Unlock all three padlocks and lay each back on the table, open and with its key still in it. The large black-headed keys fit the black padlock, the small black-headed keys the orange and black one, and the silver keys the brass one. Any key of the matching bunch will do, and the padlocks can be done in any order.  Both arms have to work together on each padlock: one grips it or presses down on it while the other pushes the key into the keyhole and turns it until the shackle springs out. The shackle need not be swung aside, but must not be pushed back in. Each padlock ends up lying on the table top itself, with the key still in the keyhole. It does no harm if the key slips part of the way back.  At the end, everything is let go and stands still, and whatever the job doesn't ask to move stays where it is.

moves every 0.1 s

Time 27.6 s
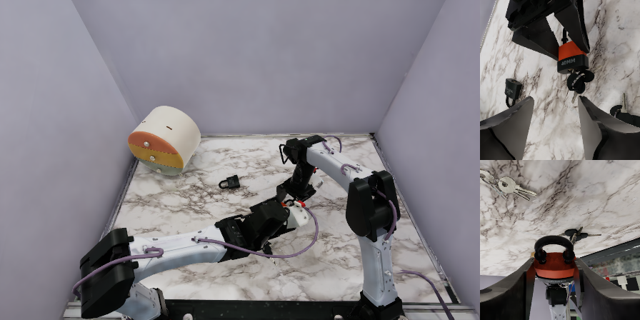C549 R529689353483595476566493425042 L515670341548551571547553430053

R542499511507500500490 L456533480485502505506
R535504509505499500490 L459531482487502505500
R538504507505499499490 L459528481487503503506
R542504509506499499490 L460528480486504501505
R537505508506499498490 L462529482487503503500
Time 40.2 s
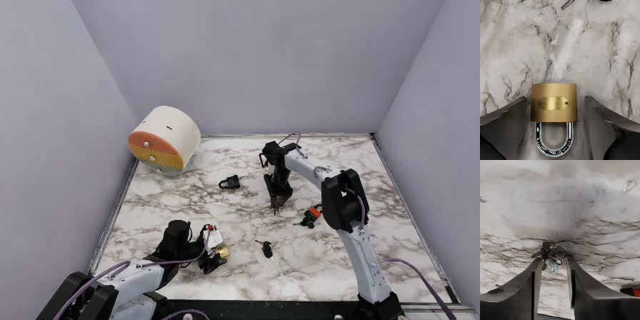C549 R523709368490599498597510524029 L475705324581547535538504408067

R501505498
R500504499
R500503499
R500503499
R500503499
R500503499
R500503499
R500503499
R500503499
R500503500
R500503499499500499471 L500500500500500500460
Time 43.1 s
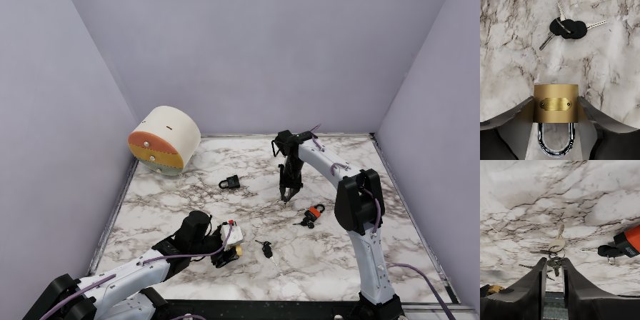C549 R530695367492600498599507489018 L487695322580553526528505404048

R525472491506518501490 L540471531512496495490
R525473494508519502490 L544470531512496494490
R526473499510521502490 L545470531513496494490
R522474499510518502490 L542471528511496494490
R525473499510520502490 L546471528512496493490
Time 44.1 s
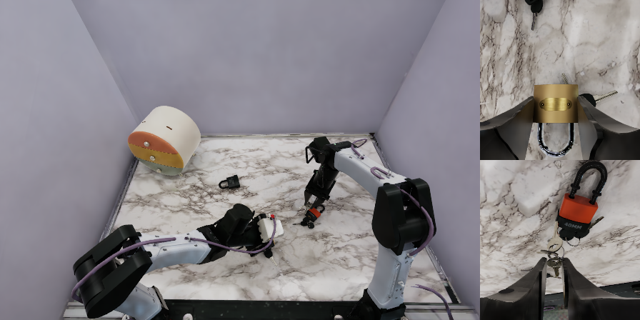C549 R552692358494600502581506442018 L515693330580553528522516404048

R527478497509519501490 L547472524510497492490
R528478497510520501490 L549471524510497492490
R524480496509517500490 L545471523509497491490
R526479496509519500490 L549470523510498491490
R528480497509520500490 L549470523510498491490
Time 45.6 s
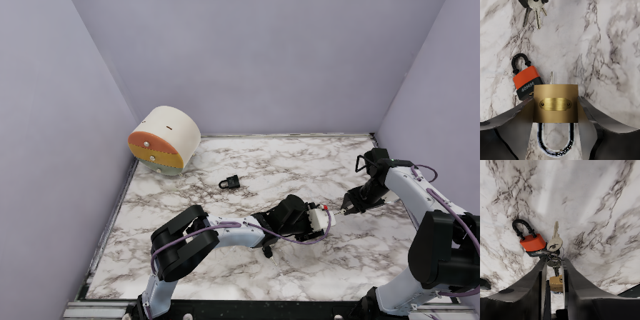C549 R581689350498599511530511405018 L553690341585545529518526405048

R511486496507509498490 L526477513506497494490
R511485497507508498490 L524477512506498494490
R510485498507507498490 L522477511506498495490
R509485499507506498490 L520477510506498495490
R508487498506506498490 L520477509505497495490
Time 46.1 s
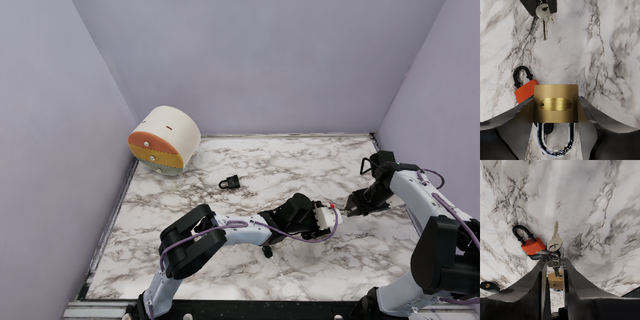C549 R583689349499599512521512403018 L558690342585544529518527405048

R508486498506506498490 L520477509505497495490
R508486499507505498490 L519478509505497495490
R506486499506503498490 L516478509505497495490
R505486500506502498490 L512478509505497495490
R503487501506501498490 L511478508505497495490
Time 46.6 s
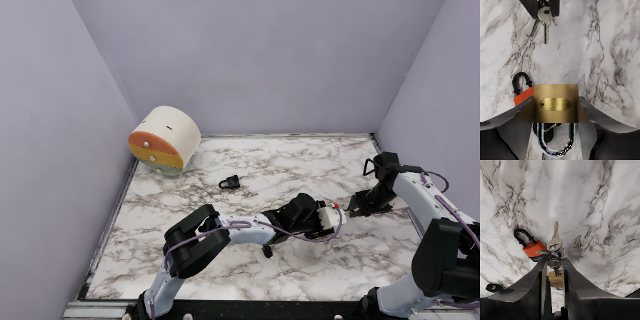C549 R585688348499599512517512402018 L561690343585544529518527405048

R503487501506501498490 L511477508505497495490
R503487501506501498490 L511477508505497495490
R502487500506501498490 L511477508505497495490
R502488500505500498490 L510478507504498495490
R502492501503500498490 L506485505503498496490
R501498501 L503492503502499498490
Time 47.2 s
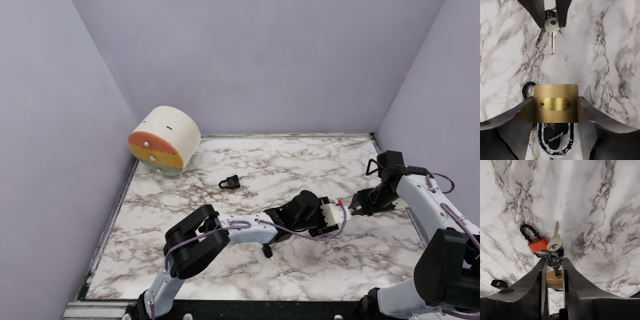C549 R586685348501598518516517403018 L563686344586540531520530407048

L501496501
L501497500
L501497500
L501497500
L501497500
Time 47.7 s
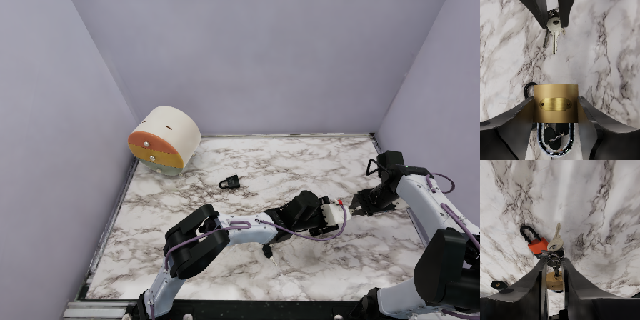C549 R586685348502598517516517403018 L563685344586539532521530407048

L501498500
hold
hold
hold
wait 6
R495501500500501499490
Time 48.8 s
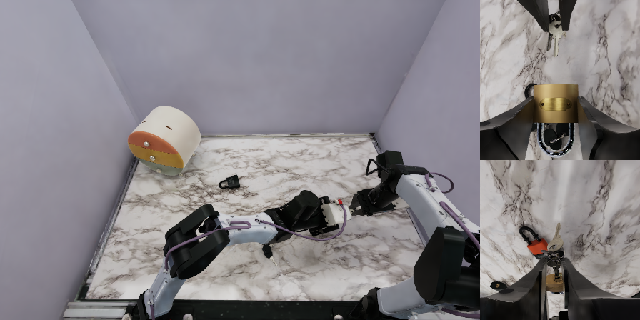C549 R586685348502599517516516403018 L563685345586539532521531407048

R491504499500502499490
R489506498500503498490
R487508497
R489509495499502498490
R490510493499502498490
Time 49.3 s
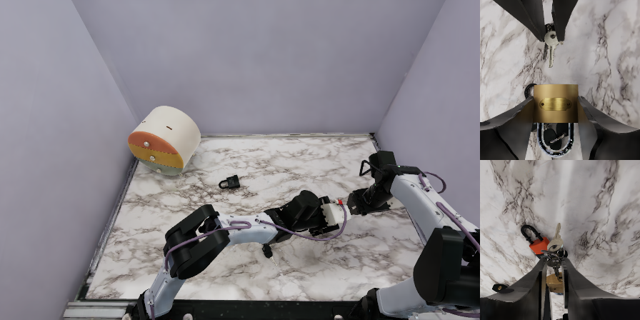C549 R583686349504599517514516402018 L563685345586539532521531407048

R492508494
R492506494499500499490
R493504495500499499490
R493504495500498499490
R494504495
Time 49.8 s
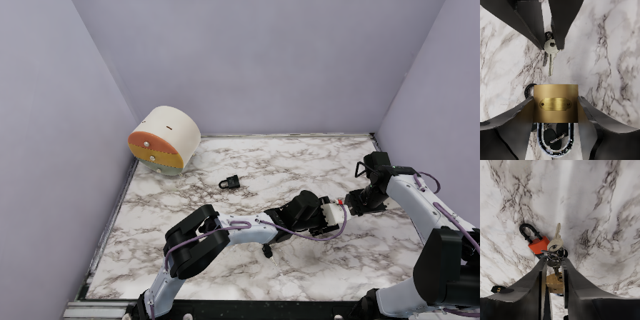C549 R581687349505599516514516402018 L563685345586539532521531407048

R495504494
R497504494
R497504494
R497504494
R497504494
R497503495
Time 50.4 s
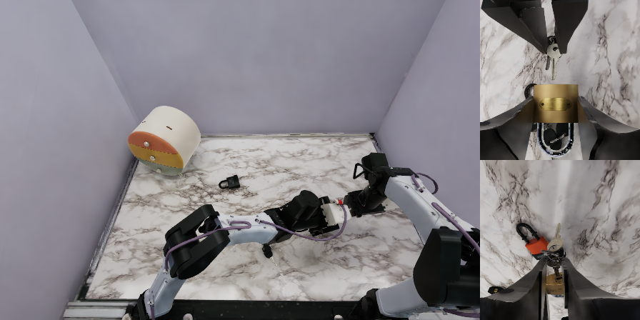C549 R580688348505599516514515402018 L563685345586539532521531407048

R498500497
hold
hold
hold
hold
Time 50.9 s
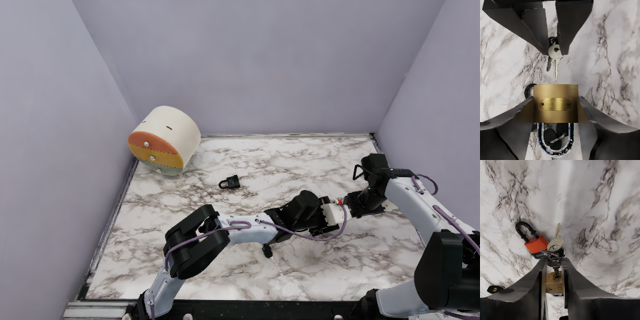C549 R580688348505598517515516402018 L563685345586539532521531407048

hold
R498501499499499500490
R496501499499498500490
R496501499
R496501499499498501490
R496501500
R495501499499498500490
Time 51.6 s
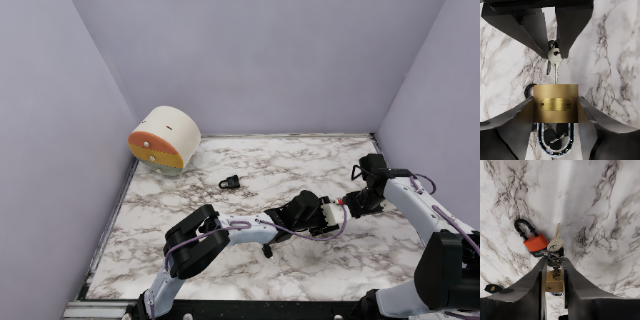C549 R578688348505598517517516403018 L563685345586539532521531407048

R495501499
R497501499
R497501499
R498501499
R498501499
R498501499
R498501499
R498501499
R498501499
R497500499499499502490
R496500499
R494500498499500503490
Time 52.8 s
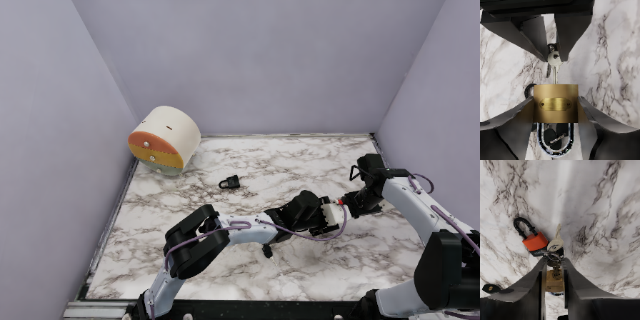C549 R578688348505598517518515403018 L563685345586539532521531407048

R493500498499500503490
R491500497499500503490
R489500496498500504490
R488500495498500504490
R488501495498500504490
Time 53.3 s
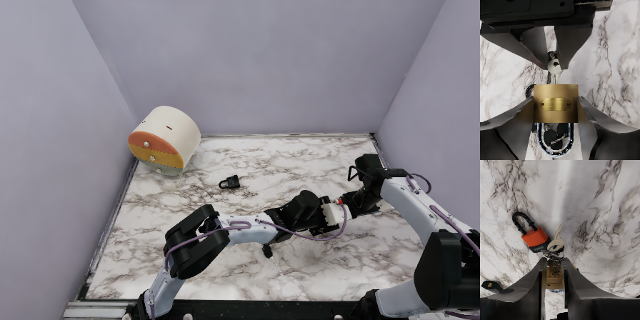C549 R576688347503599516518515403018 L564684345587538533521531407048

R488501494498500503490 L499502500
R487501494497500503490 L499502500
R490501494498500503490 L499502500
R490501494498500503490 L499502500
R489501494498500503490
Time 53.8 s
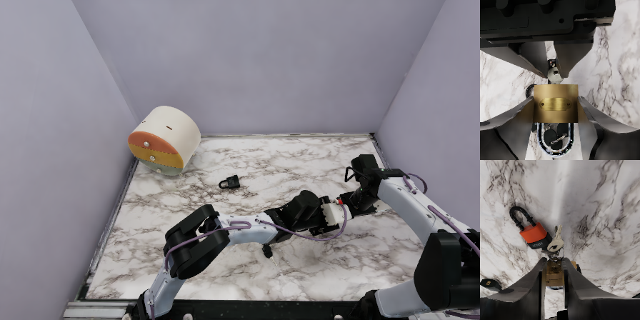C549 R573688347502599516518515403018 L563684345586538533522531407048

R489500494498500503490
R490500494498500503490
R490500494498500503490
R490499494498499504490
R490499495498499504490
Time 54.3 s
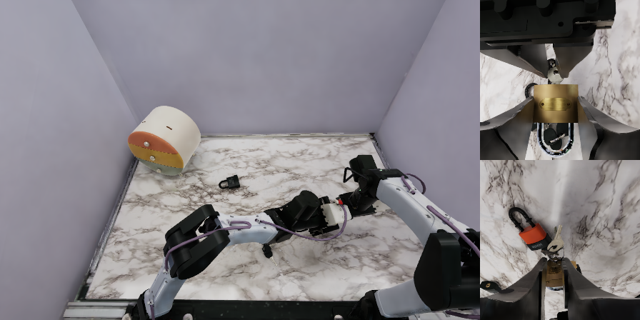C549 R573688347504599515517514403018 L563685345586539533521531407048

R490499495498499504490
R491499495498499504490
R500500500500500500490
hold
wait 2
R499500500493500499490 L500499499506500501490
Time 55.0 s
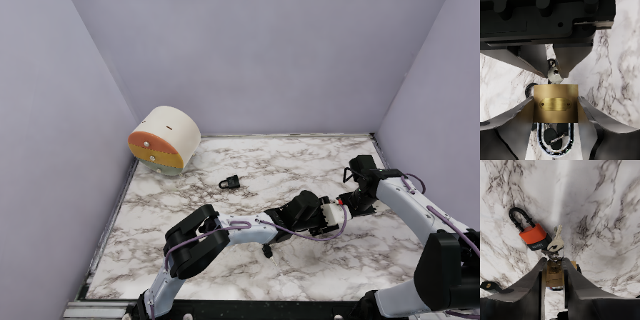C549 R573689347504599515517514402018 L563685345586539533521531407048

R498500500487501497490 L500499499513499502490
R497499500481501496490 L500499499519498503490
R498498498479501494490 L501498498523498503490
R501497495478502494490 L503496496525498502490
R502495494478503493490 L505495495526499501490
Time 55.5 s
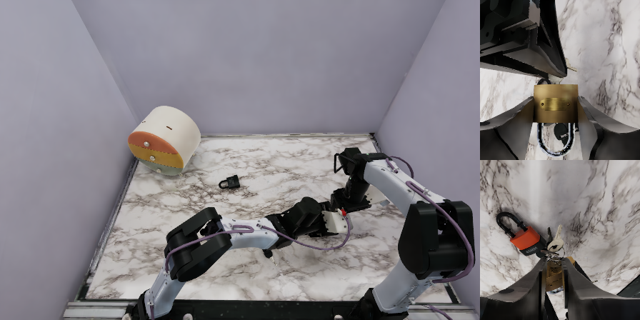C549 R571690348507599493517492402018 L562686346582538542520549415048

R503494494484503495490 L505494495520499500490
R503495494490502496490 L506494496514500498490
R504495494496502497490 L507494496509501497490
R504495496497501497490 L507494497506501495490
R504495497498501497490 L506494497505501495490
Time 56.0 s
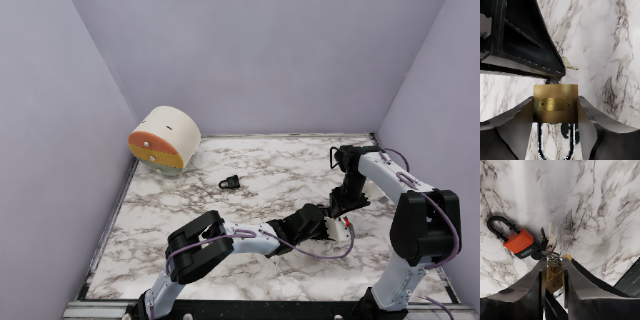C549 R571690347509598483515482403018 L562686345581537546518559421048

R504495497498501497490 L506495497505500495490
R503497497498500498490 L506495497504500495490
R502498498 L504497498502500496490
L503497499501500497490
L502498500
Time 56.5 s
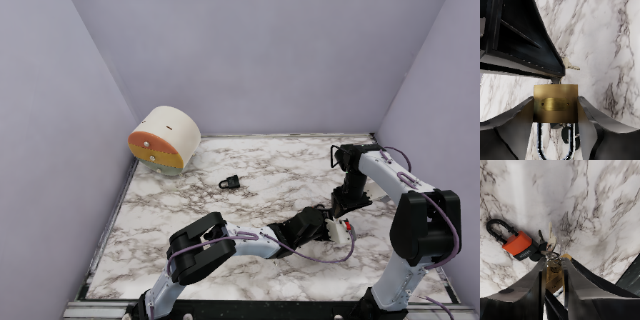C549 R573689346512598482514480403018 L563684344582531547520561424048

hold
R498501499
R498501499
R498501499
R498501499
R498501499499500501516
R498501499499500501516
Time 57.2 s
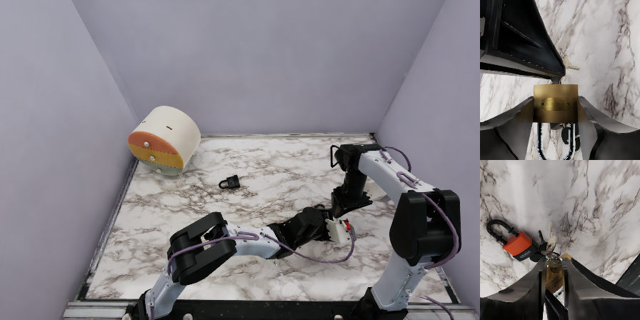C549 R572689346511598481514480403025 L563684344583531548521562424048

R498501499499500501515
R506501503
R505501503
R505501503
R505501503
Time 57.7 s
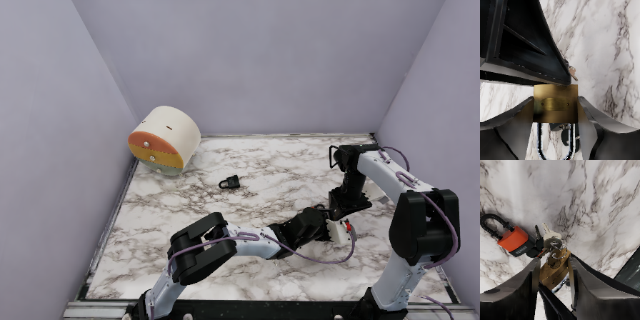C549 R571689345509598480515479403033 L564684344583530547521562424048

R506495504
R507490505
R508484506
R509481506
R513482504 L497498487492501499490
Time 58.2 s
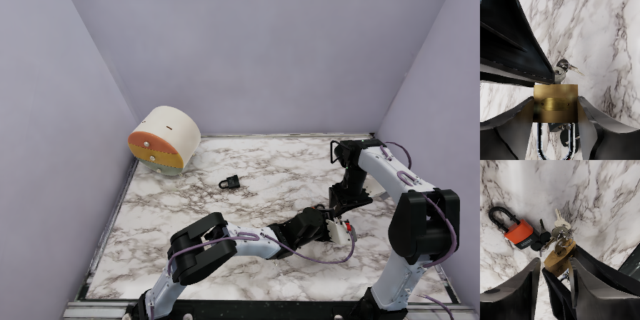C549 R570684348509598482515481403033 L564684343583530546520561423048

R516485503 L495497473485502498490
R520489502 L494495459478502498490
R523492502 L491492450474503498490
R525496502 L488494451472502497490
R526498503501499497500 L484501456472501497490
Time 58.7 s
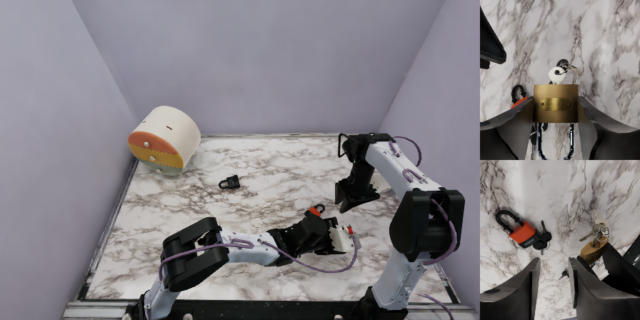C549 R575681349508598481515480403033 L564685329587537534519540410048

R526500504501499497500 L480519470471500499490
R526501504502499497500 L477535480470499501490
R526503505502499497500 L477542488474499502490
R524503505502499496500 L479540493479499502490
R522504506503499496500 L482536498484498501490
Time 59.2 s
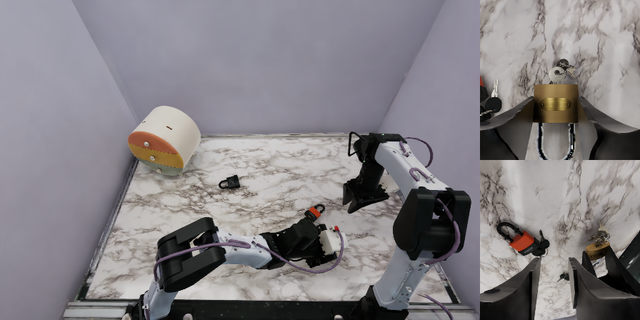C549 R581682348506598479515479403033 L559695322587544522518512402048

R523506507503499496500 L486530499489499501490
R525507508503500495500 L487527498493499501490
R523506507503500495500 L489519499496499501490
R522507506503500495500 L490515501
R522506506503500495500 L490513502
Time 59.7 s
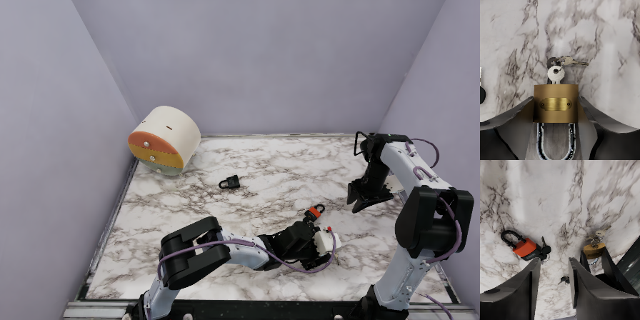C549 R585683349505598481516480403033 L557700321587545519518506402048

R522506505503500495500 L490514502
R520506504502500494500 L490514502498499502490
R519507504502500494500 L490514503498499502490
R519507503501500494500 L491514503498499503490
R521508503501500494500 L490515503498498503490
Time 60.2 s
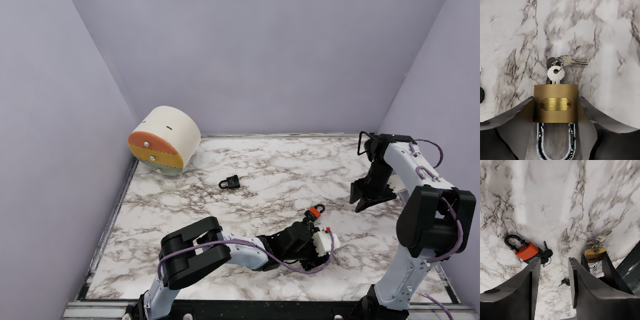C549 R588683350506598481516481403033 L557700321588544518518506402048

R522508503501500494500 L490515503498498503490
R520507503501500494500 L491515503498498503490
R517505503501500495500 L491515503499498503490
R514504502502500495500 L490515503499498503490
R513504503502500495500 L491513503499498503490
